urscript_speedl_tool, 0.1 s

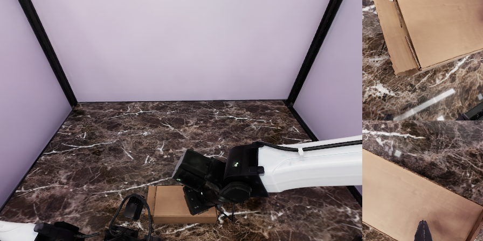R 35 502 258, -24 90 36, 91 9 40, 0. L -97 534 165, 44 74 50, 89 -30 -34, 63. Camera 580, -1 65 76, 100 1 0

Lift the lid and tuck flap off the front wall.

speedl(in_tool([0.018, -0.010, 0.039, 0.25, -0.03, 0.44]), a=5) # right
rq_move(255) # right
speedl(in_tool([-0.005, 0.024, 0.031, 0.07, 0.18, 0.08]), a=5) # left
rq_move(60) # left
